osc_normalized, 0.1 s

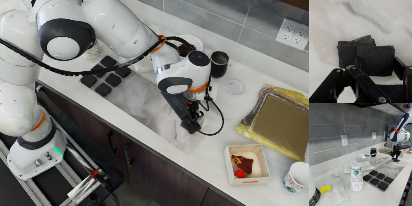R 484 -299 37, 0 1 -100, 23 97 1, 54. Camera -50 -661 1043, 39 41 -82, 72 -69 0

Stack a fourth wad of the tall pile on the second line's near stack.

[-0.002, 0.045, 0.026, 0.005, 0.000, 0.061, 0.68]
